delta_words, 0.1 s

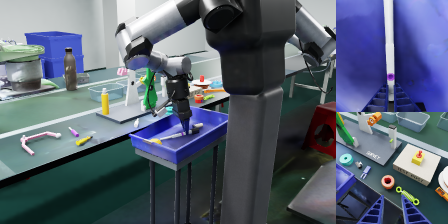R 265 269 1509, -81 57 11, 14 0 99, 28. L 78 504 1190, 15 99 -5, -28 9 95, 9. Camera 473, 0 33 94, 100 -1 0

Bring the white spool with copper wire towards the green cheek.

R right 0 open 1 L left 1 tipaway 0 close 9
